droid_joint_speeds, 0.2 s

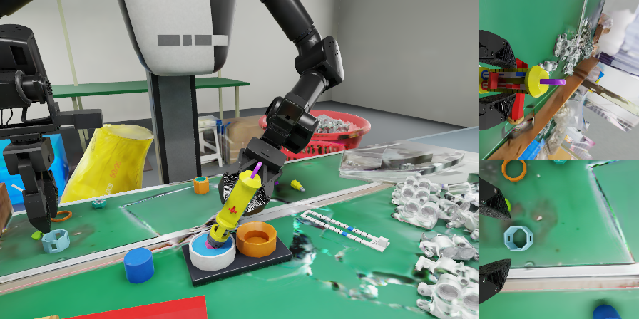R joints 28 -56 9 -129 41 39 74, 229 -353 61, 0 0 -100, 100 -6 0, 56. L joints -21 36 -68 -92 63 -13 3, 444 -49 128, 66 -72 -23, -58 -67 46, 33. Camera 835 -222 366, -85 39 -34, 42 91 -2

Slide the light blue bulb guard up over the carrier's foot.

[0.01, 0.00, 0.00, -0.01, 0.01, 0.01, 0.00, 0.39, 0.01, -0.02, 0.00, -0.01, -0.01, -0.01, 0.01, 0.82]
